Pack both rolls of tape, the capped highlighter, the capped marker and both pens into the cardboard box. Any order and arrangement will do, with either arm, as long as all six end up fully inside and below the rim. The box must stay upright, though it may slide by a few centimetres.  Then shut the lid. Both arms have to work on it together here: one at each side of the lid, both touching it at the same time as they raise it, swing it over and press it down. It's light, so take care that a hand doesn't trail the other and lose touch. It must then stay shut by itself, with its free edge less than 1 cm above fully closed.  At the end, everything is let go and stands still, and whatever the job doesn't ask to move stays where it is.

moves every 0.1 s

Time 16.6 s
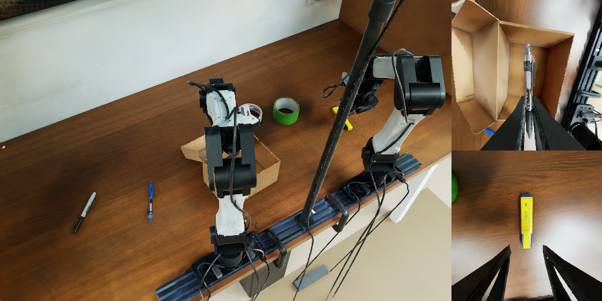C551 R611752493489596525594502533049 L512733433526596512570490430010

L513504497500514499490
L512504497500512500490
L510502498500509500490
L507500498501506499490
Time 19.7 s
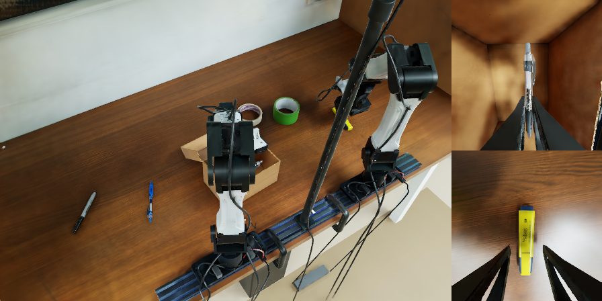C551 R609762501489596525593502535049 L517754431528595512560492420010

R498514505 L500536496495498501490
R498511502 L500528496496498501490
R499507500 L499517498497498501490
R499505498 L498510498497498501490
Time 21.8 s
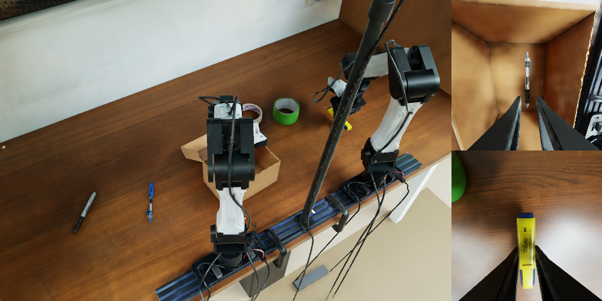C551 R601757494487597518589503545023 L517746431527596506563487423022

R479470500507490501490 L494460508505496500500
R479470499507491501490 L482468504505496500500
R475469496506490501490 L470473496504495500500
R469465493507489501490 L462471494505496500500
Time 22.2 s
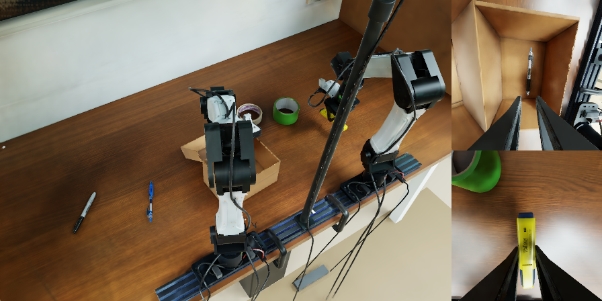C551 R594752488486598516583503556023 L510738430526596507569487428022

R477469500508493502490 L473474498506499501500
R478470499507494502490 L473478497507501501514
R476470495506493502490 L468481494505501501514
R470467492506491502490 L460480491505499501506
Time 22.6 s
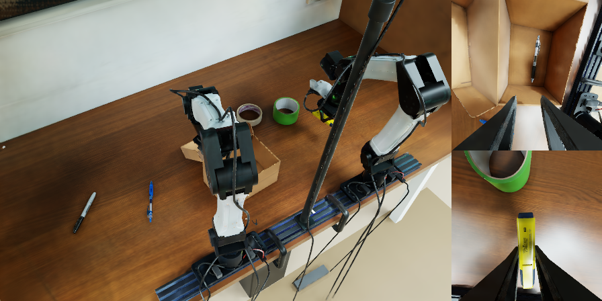C551 R586748483484598515576502565023 L500734427525596509572487432035

R476470497507494503490 L469482495506501501500
R476471497507495503490 L470483494506502501500
R475471494506494503490 L467483491505502501500
R471469491506492503490 L460482490505500501500
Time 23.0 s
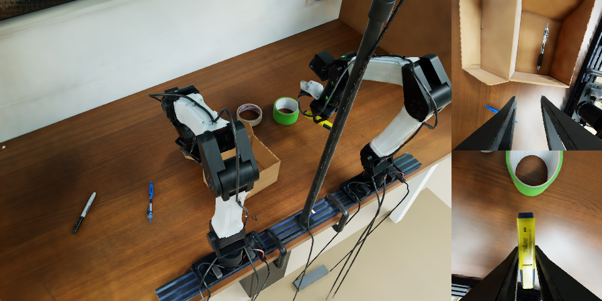C551 R579744478483598514569501572023 L488731424524596512575489435035

R477471496506494504490 L470485494505502501500
R476472495506494504490 L470489493504502500500
R475473492505493504490 L467492491503502500500
R470472489505491504490 L460492489503500500500
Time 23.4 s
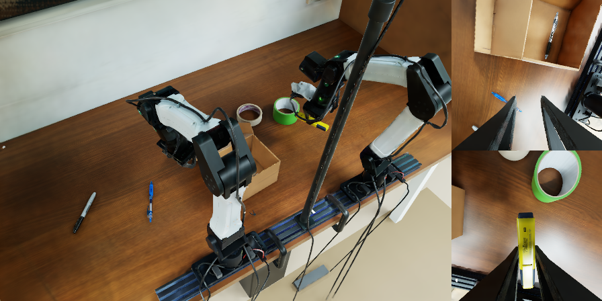C551 R572740474482597514563501578023 L479729421523596514577491437035

R477474494505494504490 L471492493503502500500
R476475494505494504490 L470494492503502500500
R475477491505493503490 L467495491503501501500
R470477488504491503490 L460497488503499501500
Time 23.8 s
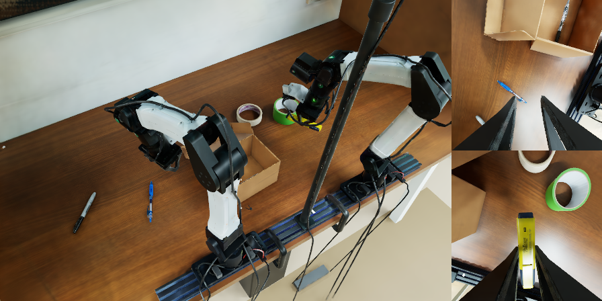C551 R565736469480597514554500584023 L467729418523596516579491440035

R470479487503490503490 L459499487502499501500
R470481487503490503490 L459501487502499501500
R472482487503490502490 L462502488
R471482487503490502490 L462503487502500501500
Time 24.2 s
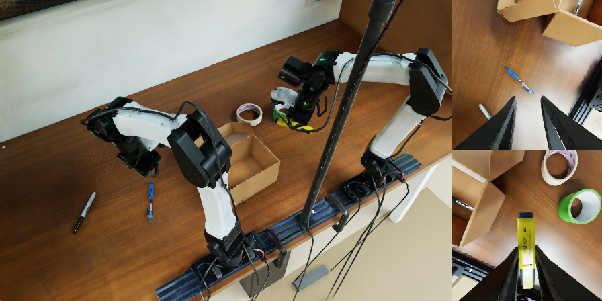C551 R555734462478597511541499591023 L452731414522596518583492444035

R470483486503489503490 L461504487502499501500
R473484489503490503490 L466504488502499501500
R472486488502489503490 L465506489502498501500
R470486487502488503490 L463508489502498502500
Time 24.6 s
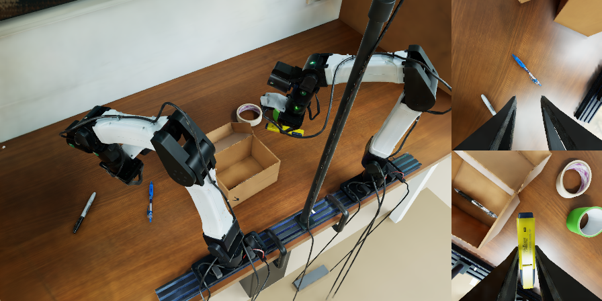C551 R547733457477597509530498595023 L441734410522596519585491448035

R474487489502489503490 L469506490
R473487488503487503490 L467508490502498502500
R470487486503484504490 L463509490502497503500
R475487490502487504490 L470507492502497503500
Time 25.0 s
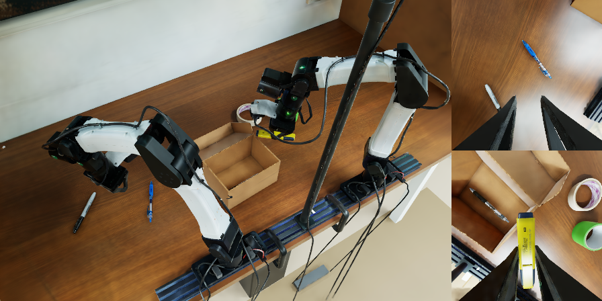C551 R541733452477597507519498598023 L432738407520596521587492452035

R475488490502486504490 L472509491501497502500
R472488488502484504490 L469509491502497502500
R468488484502480504490 L463512489502495503500
R468489484502479504490 L463513488502494502500
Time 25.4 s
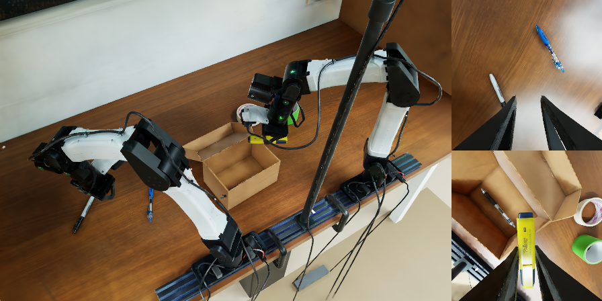C551 R535734448477597505505496600023 L423743405518596522590493457035

R469489485502479505490 L467511489502494502500
R470490484501479505490 L468510491502494502500
R472490485500478505490 L471509491502494502500
R473490485500478505490 L472508492502493502500
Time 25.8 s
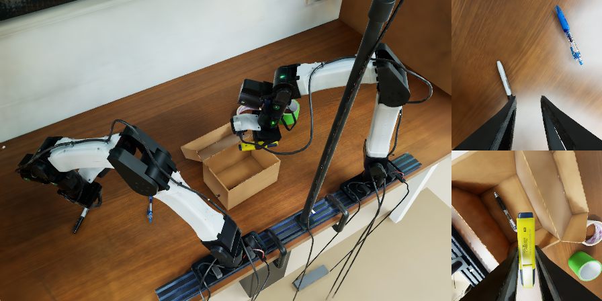C551 R528735443476597502487495599023 L414748402516596523593494463035

R475490486500477505490 L474507492502492502500
R477490487500478505490 L477506493502492502500
R482489490500483505490 L483503495502494501500
R483488491500483505490 L486502496502494501500
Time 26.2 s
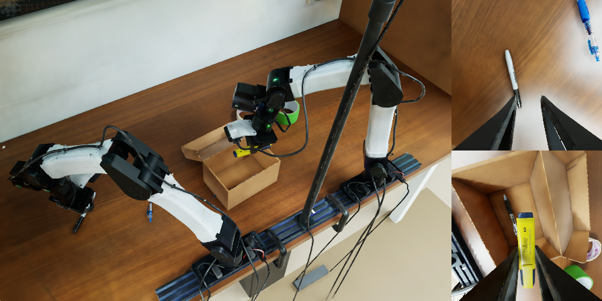C551 R524736440476597497468495594023 L407751399513596524595495469035

R483488492499483505490 L486501497502494501500
R484489492499484505490 L487501497502494501500
R485490492499483504490 L487501496502493501500
R486489492499482505490 L487501496502493501500
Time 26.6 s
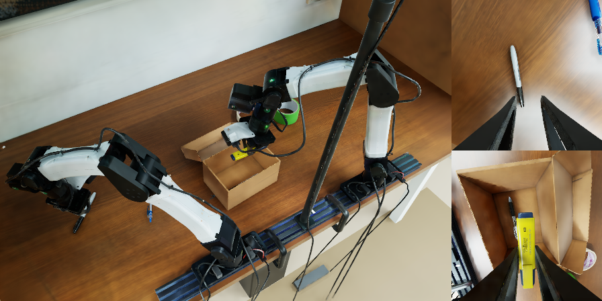C551 R522736439476597495457495590023 L405752399511596525596496473035

R486488492499484505490 L488500497502494501500
R488489492499485504490 L489501497502494501500
R487489492499486504490 L489501497502494501500
R489489493499489504490 L491500497502496501500
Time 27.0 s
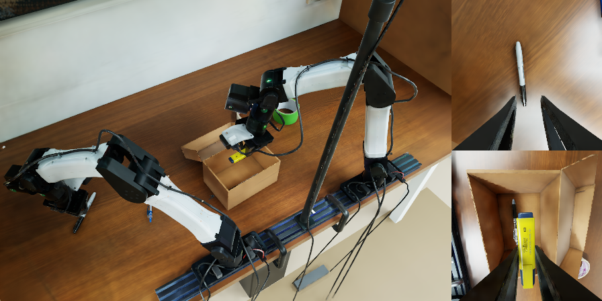C551 R520737437476597492446494584023 L403753398509596525598496478035

R491489495499492504490 L492499497502497501500
R492488496498494504490 L494498498502498501500
R492488496498496504490 L494498498502498501500
R492488496498496504490 L494497498
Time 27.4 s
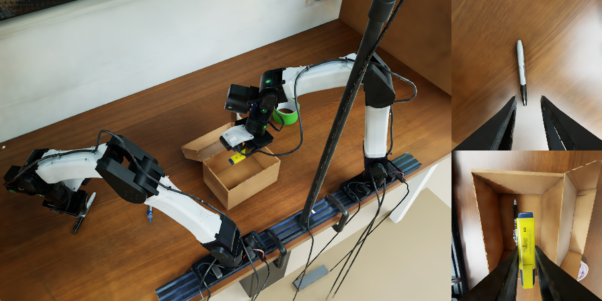C551 R519736437476597491443494582023 L402753398509596525598496479035

R492488497498497503490 L494498498
R494490497499497503490 L496498499
R497494498
R500498499 L500499502
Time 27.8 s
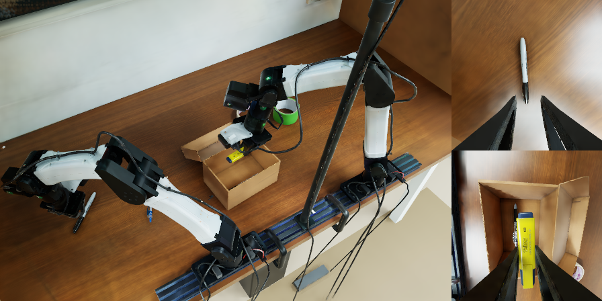C551 R518734436474596489441493580023 L401753397508596526598497480035

L500499502
hold
hold
hold
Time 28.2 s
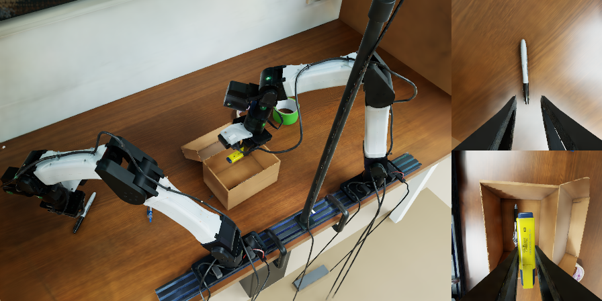C551 R518734436474596489440493580023 L401753398508596527598497481035

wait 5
R500512499500501500490 L499506504
R500526498 L499512508500499500500
R503541498 L500520512500498500500
R510553499499502495490 L504525514
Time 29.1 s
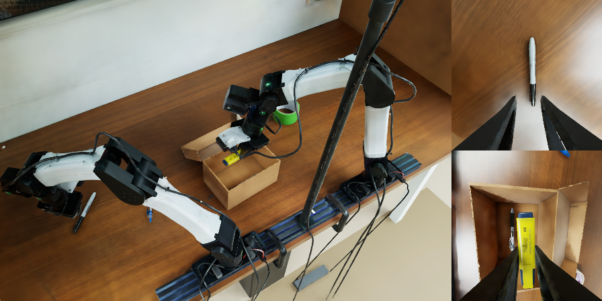C551 R515737436469594489441490580023 L398755399504596528598501483035

R510548500499502494490 L511525513499498496500
R510552501499502492490 L515528512499499494500
R507554503499502493490 L514527511499500495500
R507549503499502494490 L513523509499500495500
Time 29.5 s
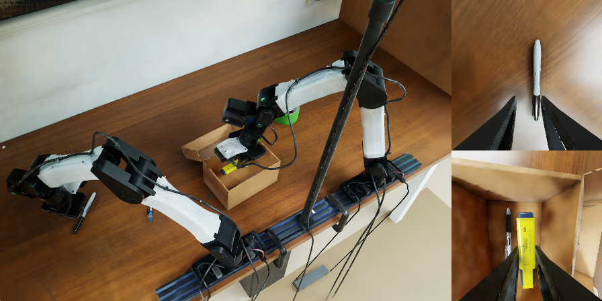C551 R513751436469594489441489580023 L397761402503596528599501485035

R511544503499502493490 L514521508499501495500
R509538503499502494490 L513518507499501496500
R509530503499501495490 L513515505499501496500
R512524502499501494490 L513512504499501496500
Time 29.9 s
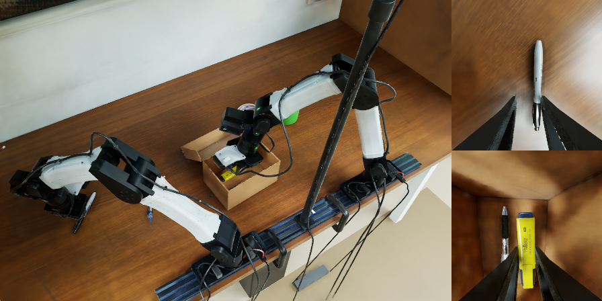C551 R512758436469595489441490580023 L398764403503596528599501485035

R513519502499501494490 L513510504499501496500
R511517502499501495490 L513510504499502496500
R511516502499501495490 L513510504499502496500
R511516502499501495490 L513510504499502496500
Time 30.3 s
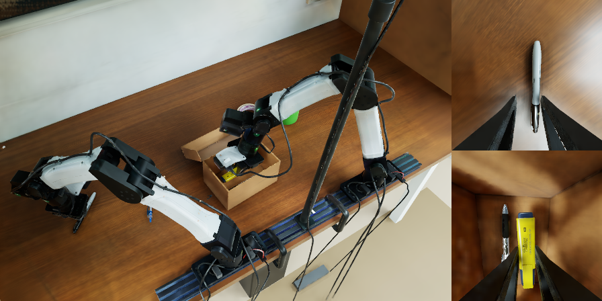C551 R513759436471595489441491580023 L399765403505596528599499485035

R510514502499501495514 L510508503499501497464
R506509501500501497514 L505504501500501499464
R503504500500501499512 L502501500500500500488
R502501500 L502501500500500500490
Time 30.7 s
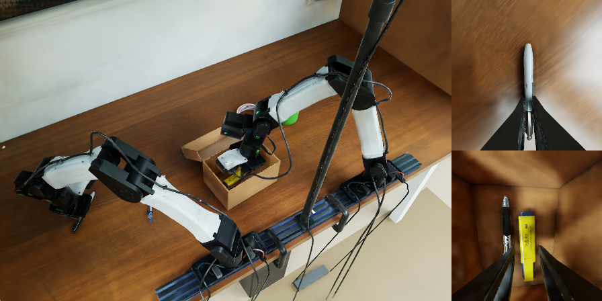C551 R515762437474596489441493580036 L400766404507596528599498484010

L502501499500500500490
L502501499500500500490
R497495501 L501493500
R495490501 L501486500
R493478501 L509472501500503500490
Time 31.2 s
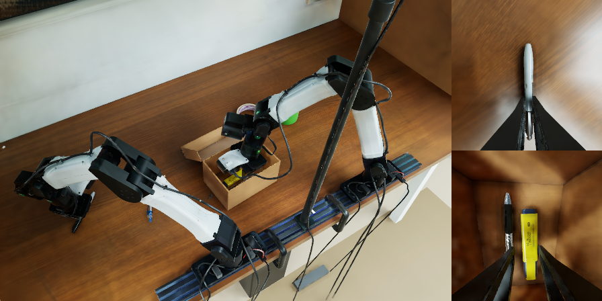C551 R517762436477597488441495580036 L401766404508596527599496484010

R488465501 L517457503500505500490
R485455501501502504500 L523452505501506503490
R486450500501504506500 L527450505502507506490
R488446500501506507500 L533455503502507506490
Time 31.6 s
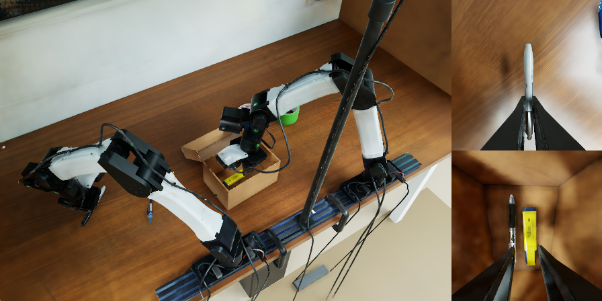C551 R518755436481597488442499581036 L411758405512596526598493480010

R487452501501505508500 L524467501501506505490
R489452502502506508500 L525471501501506504490
R494452502502507506500 L529471501501506504490
R495447503502508506500 L535468501501506504490
